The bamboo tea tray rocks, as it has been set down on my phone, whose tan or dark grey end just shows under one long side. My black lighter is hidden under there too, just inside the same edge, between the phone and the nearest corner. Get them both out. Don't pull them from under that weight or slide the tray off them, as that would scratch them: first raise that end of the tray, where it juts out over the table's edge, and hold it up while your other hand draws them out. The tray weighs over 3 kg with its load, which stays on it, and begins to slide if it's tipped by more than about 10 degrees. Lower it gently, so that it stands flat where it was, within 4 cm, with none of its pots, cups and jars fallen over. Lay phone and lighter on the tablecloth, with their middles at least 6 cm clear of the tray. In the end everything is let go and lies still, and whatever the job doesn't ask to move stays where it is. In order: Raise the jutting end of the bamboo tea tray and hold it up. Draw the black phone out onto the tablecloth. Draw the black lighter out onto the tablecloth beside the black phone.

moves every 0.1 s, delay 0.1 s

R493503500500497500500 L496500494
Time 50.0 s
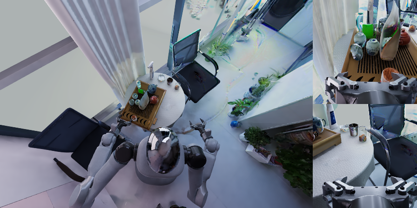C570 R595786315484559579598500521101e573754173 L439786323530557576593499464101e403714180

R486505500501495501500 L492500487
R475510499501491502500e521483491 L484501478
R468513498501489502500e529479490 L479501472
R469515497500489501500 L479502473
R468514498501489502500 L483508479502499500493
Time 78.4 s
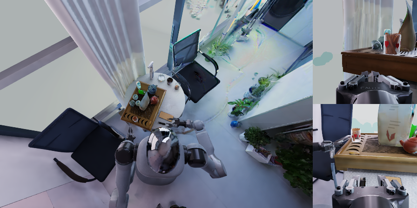C570 R531802312412541523526500597042e616759209 L440815302488506599599500512011e448741169

L500503499
L500502499
hold
hold
hold
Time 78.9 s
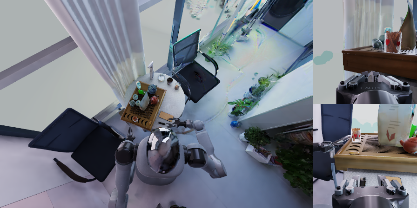C570 R531802312412541523526500597042e616759209 L439816302488507599599501512011e448741169

hold
hold
hold
hold
hold
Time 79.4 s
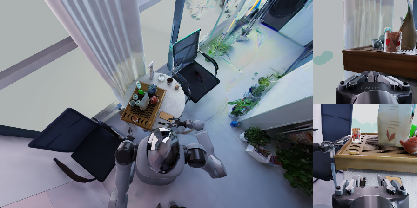C570 R531802312412541523526500597042e616759209 L439816302488507599599501512011e448741169

hold
hold
hold
hold
hold
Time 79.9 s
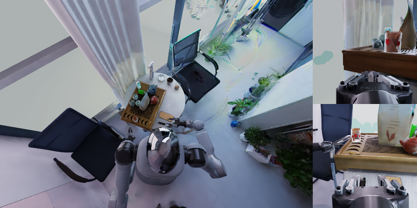C570 R531802312412541523526500597042e616759209 L439816302488507599599501512011e448741169

done
